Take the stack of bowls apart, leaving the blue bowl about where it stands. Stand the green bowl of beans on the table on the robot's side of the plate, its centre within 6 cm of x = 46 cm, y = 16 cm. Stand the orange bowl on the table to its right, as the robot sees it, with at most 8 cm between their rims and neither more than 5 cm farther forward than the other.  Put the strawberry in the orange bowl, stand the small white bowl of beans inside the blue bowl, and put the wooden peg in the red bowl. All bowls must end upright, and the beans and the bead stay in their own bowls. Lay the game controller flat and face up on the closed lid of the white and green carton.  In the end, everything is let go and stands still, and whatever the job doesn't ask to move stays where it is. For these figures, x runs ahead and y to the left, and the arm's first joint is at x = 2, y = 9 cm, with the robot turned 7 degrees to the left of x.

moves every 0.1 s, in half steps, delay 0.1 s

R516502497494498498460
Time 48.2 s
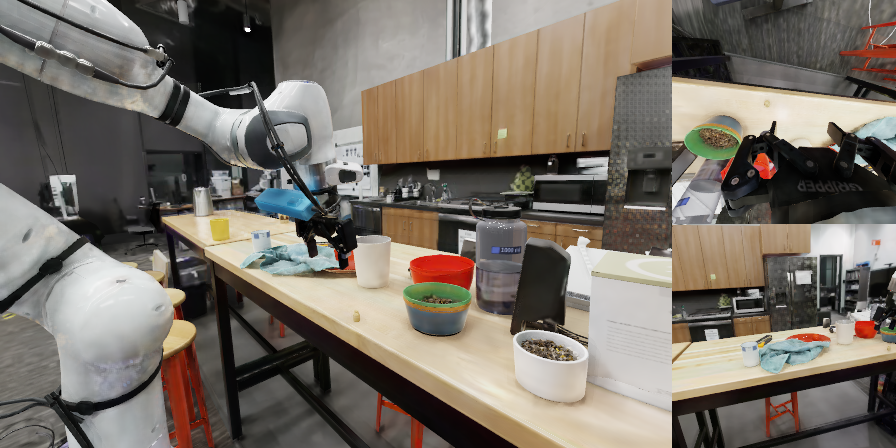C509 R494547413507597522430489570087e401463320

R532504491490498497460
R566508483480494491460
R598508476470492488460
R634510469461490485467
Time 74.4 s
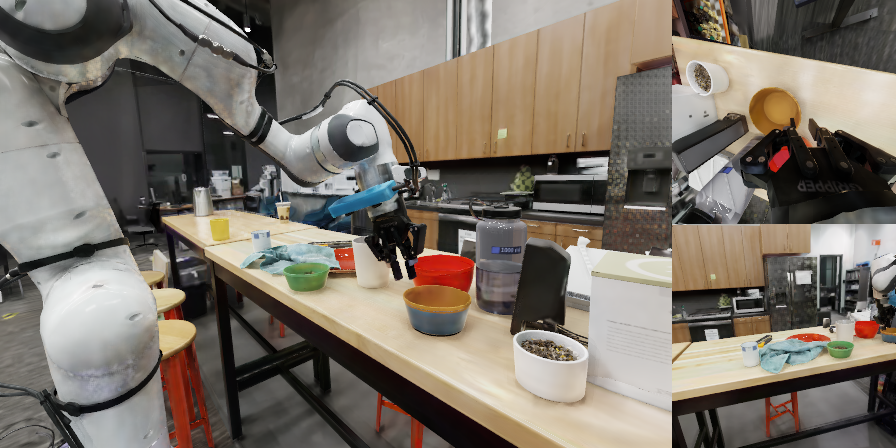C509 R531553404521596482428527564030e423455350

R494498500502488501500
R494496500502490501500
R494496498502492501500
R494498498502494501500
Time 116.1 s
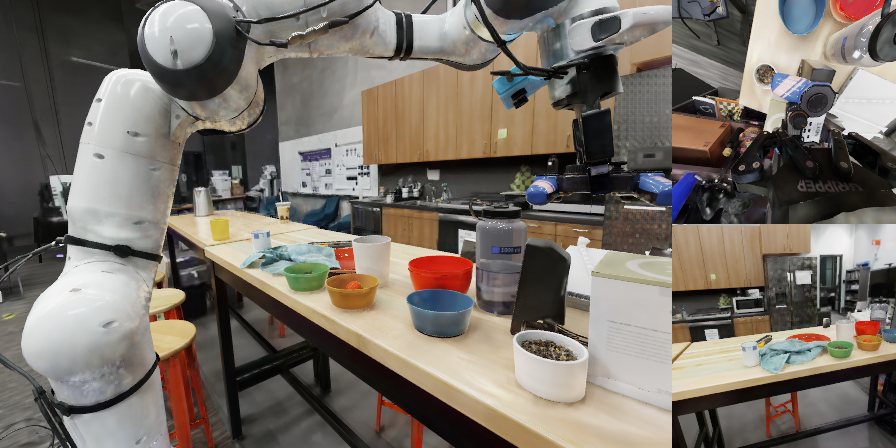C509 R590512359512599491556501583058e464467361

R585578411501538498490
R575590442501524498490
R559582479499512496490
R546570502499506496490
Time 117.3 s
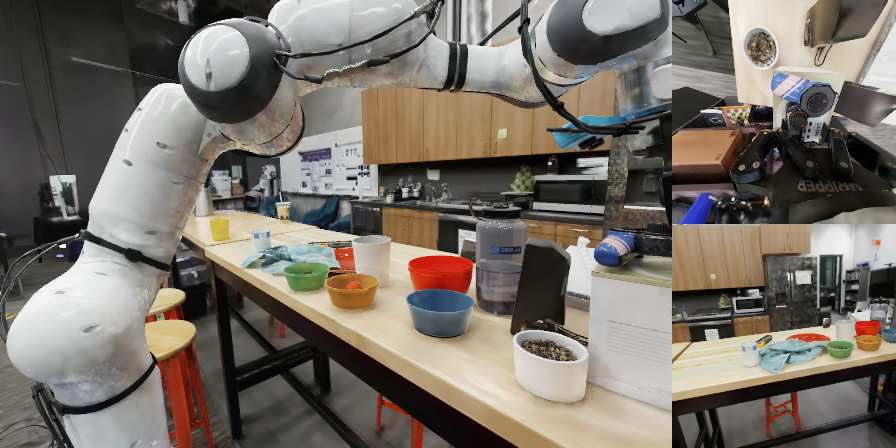C509 R602530343511599488571501570058e475475360

R506502500
R505502497
R504502499
R505502497
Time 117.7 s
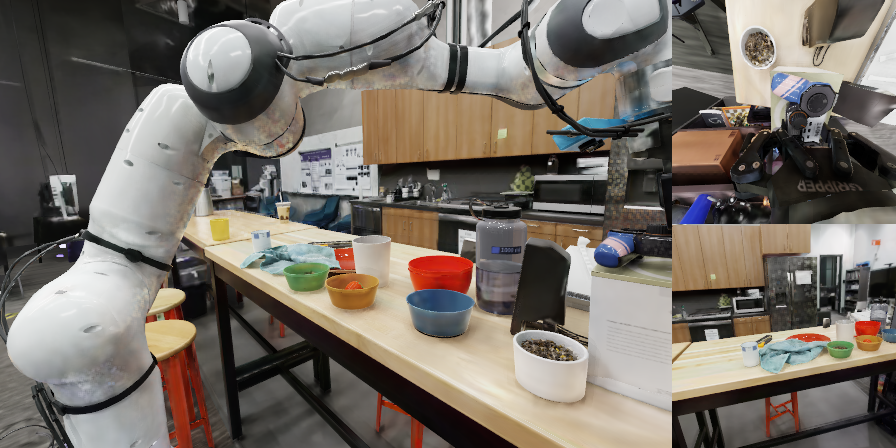C509 R603530344511599488572500570058e475476360

R503502497
hold
hold
hold
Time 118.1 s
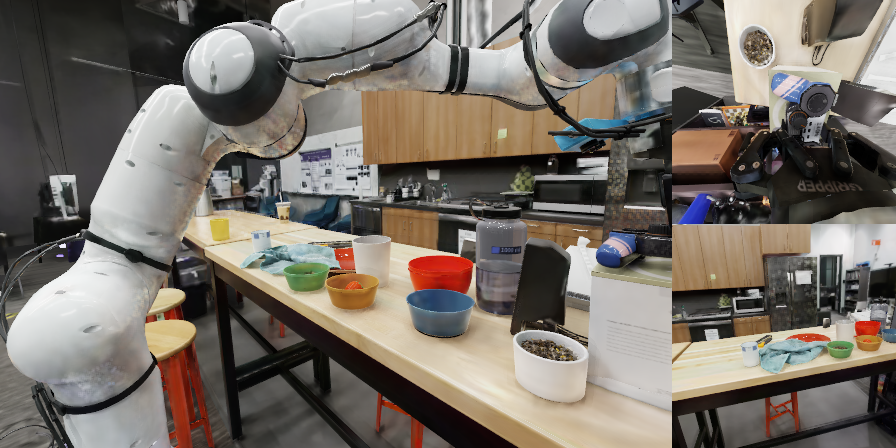C509 R603530344511599488572500570058e476476360

hold
hold
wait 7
R496500501501500503524
R496500501501500503524
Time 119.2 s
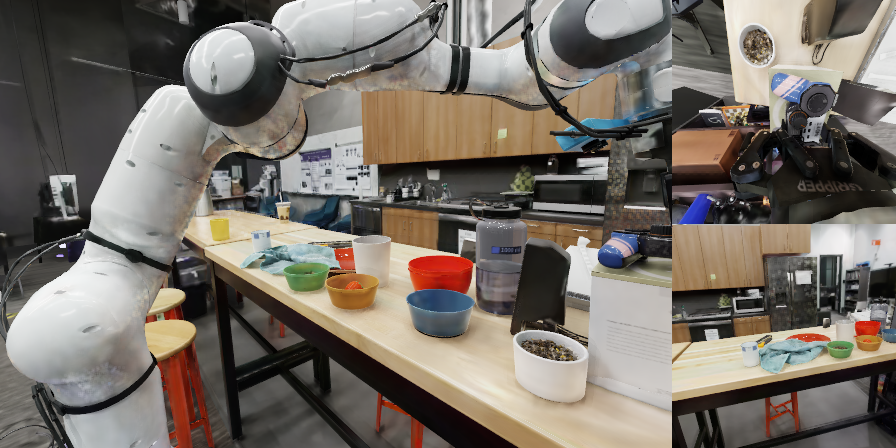C509 R603530343511599488572500570058e476476360

R496500501499500502524
R501498503500500500516
R500478506501498498507
R499460508
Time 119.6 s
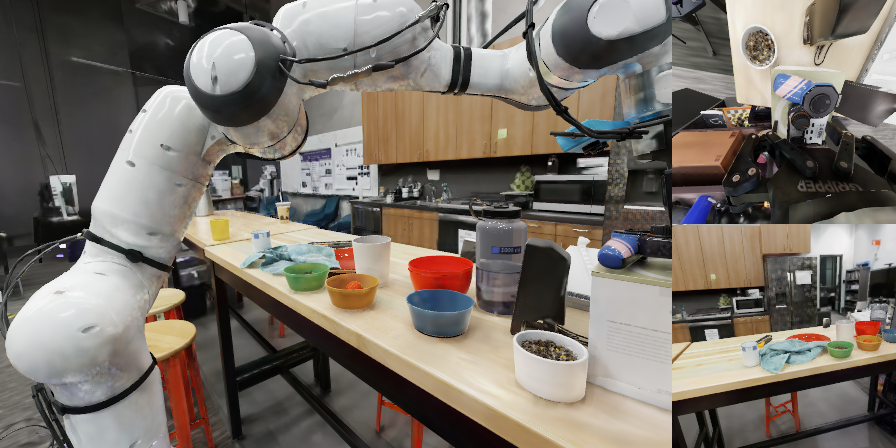C509 R603531343510599488572501569082e476476360

R489422509
R479394506
R452378487502498501460
R428376469502496501460
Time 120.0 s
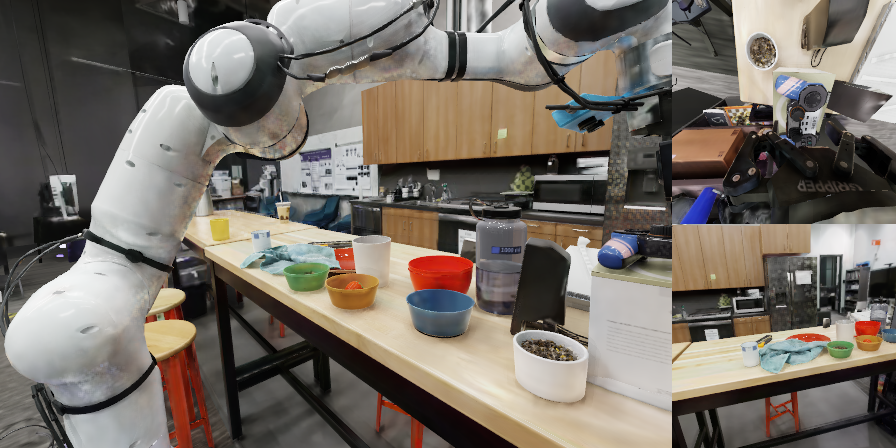C509 R601522344510599489572501570080e475476359

R395422448505494504460
R371470432505490506460
R352532451508488509469
R343580480508486509479
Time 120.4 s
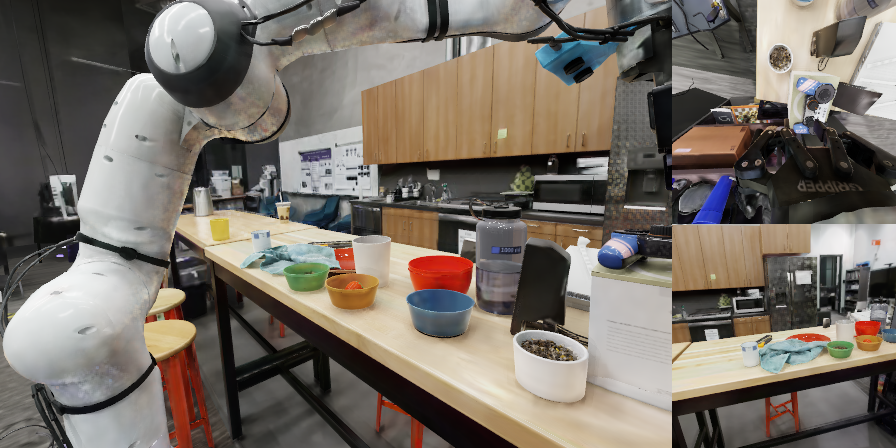C509 R590509337508599490571501571042e468469356

R352616518510486507489
R360638546510484507500
R378654554511484506500
R396664549510486503500
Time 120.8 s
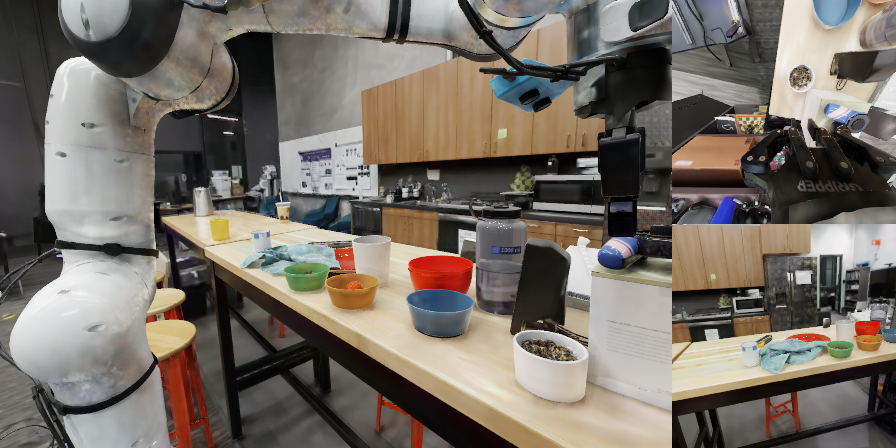C509 R571524337502600495567502574026e451460352

R419662537508488502500
R437654526506490500500
R455624517504490499500
R469594513505490497500
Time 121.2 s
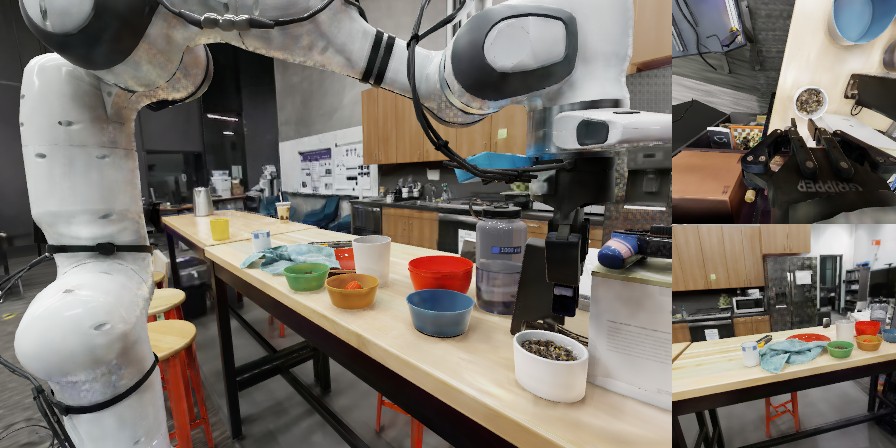C509 R564544340499600498565502576026e446458351

R479556512503492497500
R486530512504494495500
R490514512504496495500
R492510512504496495500
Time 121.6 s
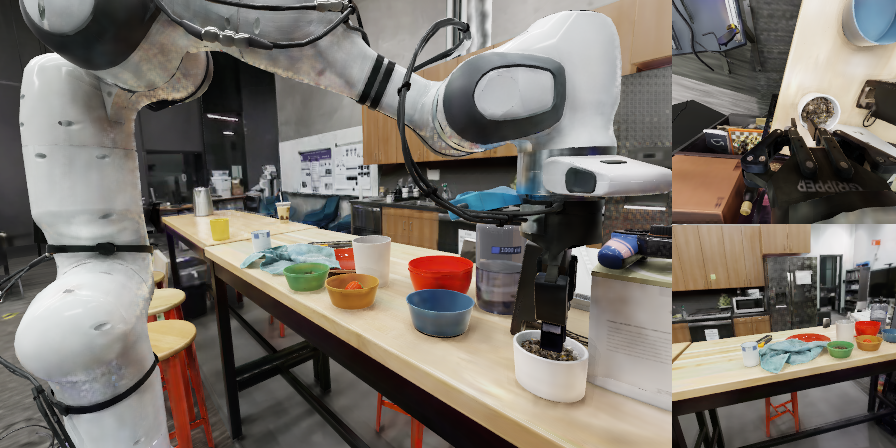C509 R561553340498600498563503578026e446458351

R492510512504496495500
R492510512504496495500
R490508512503496497500
R489504509
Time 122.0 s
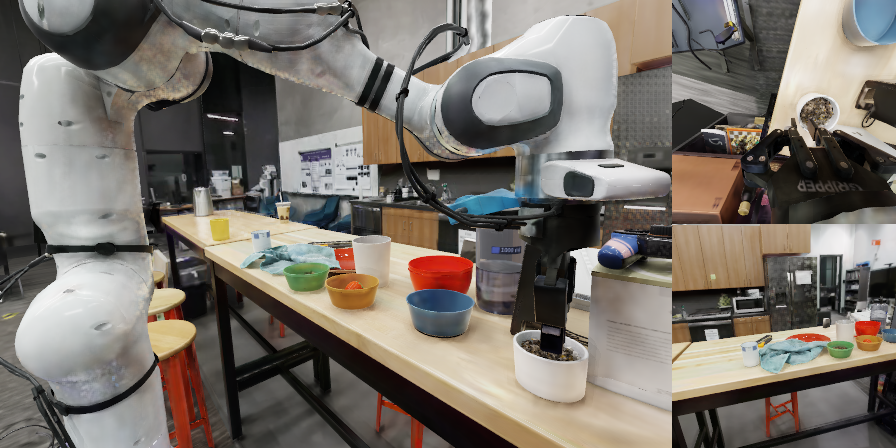C509 R561554341499600499562502578026e445458351

R491498503
R496496499
R499498497
hold
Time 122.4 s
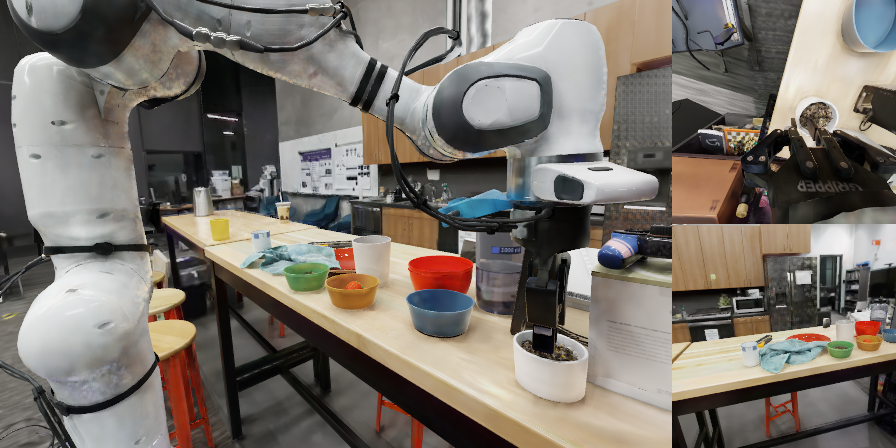C509 R560554342500600500561500579026e443458350

hold
R504502501
R504502499
R504502499
R503502497
R503502497
R503502497
R503502497
R504502499
R504500499
R504500499
R504498499
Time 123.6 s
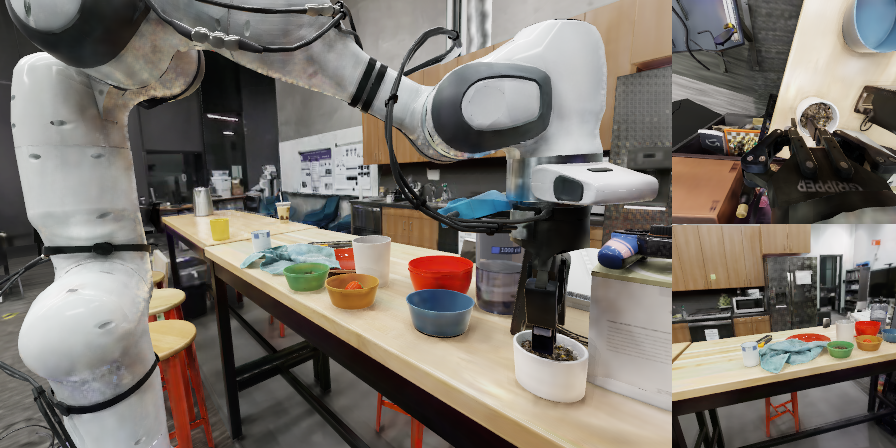C509 R560554342500600500561500579026e443458350

R504498499
R503496499
hold
hold
hold
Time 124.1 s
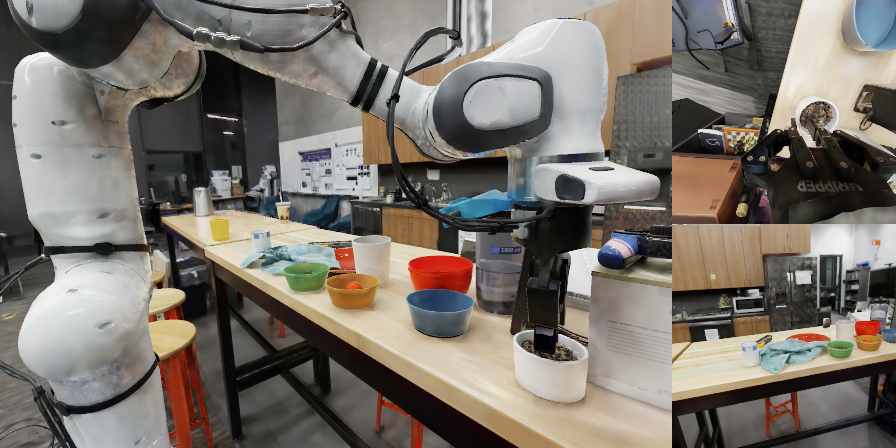C509 R560554342500600500561500579026e444458351

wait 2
R499514497
R501526496
R501538496
R503544497
R501536498
